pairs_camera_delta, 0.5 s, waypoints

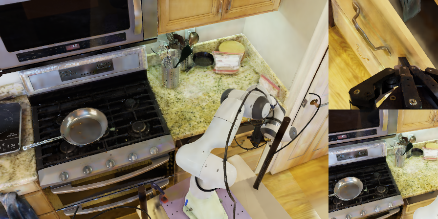R 520 173 1991, -43 15 89, 32 -90 30, 0. Camera 1556, 0 -65 -76

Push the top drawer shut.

position x=-16 y=-59 z=+54 rotation rx=+13.5 ry=+1.9 rz=+2.5 grip=+1
